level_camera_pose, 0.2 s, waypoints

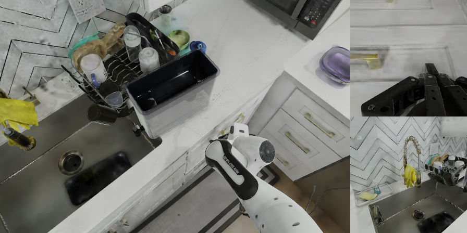R 165 993 371, -35 84 41, -77 -1 -64, 0. Camera 1118, 0 89 45, 100 0 0
R541748343465584541423499436000

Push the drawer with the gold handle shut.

R541750348466584542420498440000
